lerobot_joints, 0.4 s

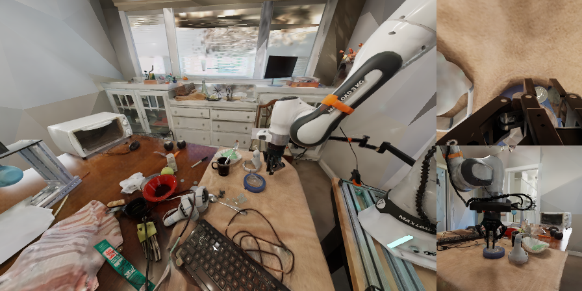R joints -19 2 16 -152 -2 152 -48, 419 -15 80, -2 1 -100, -73 68 2, 17. Camera 386 523 518, 45 -73 -52, -85 -53 0
{"j1.pos": -18.5, "j2.pos": 1.7, "j3.pos": 15.8, "j4.pos": -151.7, "j5.pos": -1.5, "j6.pos": 152.1, "j7.pos": -48.4, "grip.pos": 20}

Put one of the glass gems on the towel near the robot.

{"j1.pos": -23.6, "j2.pos": -3.6, "j3.pos": 9.9, "j4.pos": -164.2, "j5.pos": 0.0, "j6.pos": 161.0, "j7.pos": -50.1, "grip.pos": 0}
